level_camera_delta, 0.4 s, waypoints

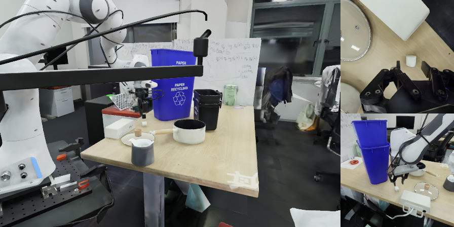R -159 366 1166, 0 100 -2, -36 2 93, 55. Camera 434, 0 29 96, 100 -1 0

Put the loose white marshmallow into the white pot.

R507510514503503500499
